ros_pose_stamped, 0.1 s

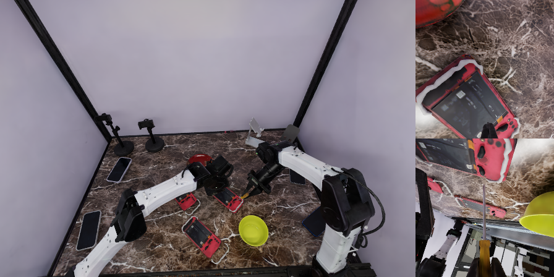R 266 -179 132, -33 65 -68, -67 -67 -32, 11. L 341 -92 64, 27 -34 -90, 19 -90 40, 0. Camera -63 -41 826, 68 0 -73, -3 -100 -3
right_pose: {position: {x: 0.2664, y: -0.1789, z: 0.1322}, orientation: {x: -0.869, y: 0.293, z: 0.284, w: 0.279}}
right_gripper: {position: 0.0109}
left_pose: {position: {x: 0.3410, y: -0.0921, z: 0.0640}, orientation: {x: 0.967, y: 0.120, z: 0.117, w: 0.191}}
left_gripper: {position: 0.0000}

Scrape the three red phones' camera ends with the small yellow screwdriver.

right_gripper: {position: 0.0000}
left_pose: {position: {x: 0.3406, y: -0.0913, z: 0.0599}, orientation: {x: 0.967, y: 0.122, z: 0.116, w: 0.190}}
